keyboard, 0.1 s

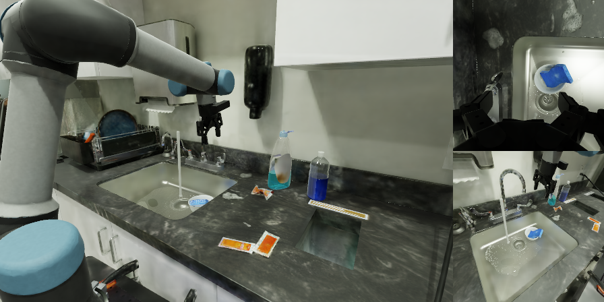R -62 219 924, 10 99 14, -54 17 -83, 85. Camera 413, 0 28 96, 100 1 0

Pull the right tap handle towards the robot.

esc
